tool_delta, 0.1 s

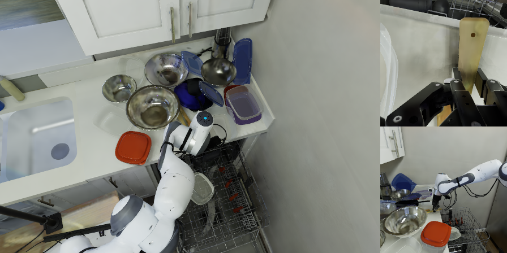R 29 1167 538, -11 97 20, -89 -1 -46, 23. Camera 1187, 1 89 46, 100 -1 0

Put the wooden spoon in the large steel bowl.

R516520487502506507477
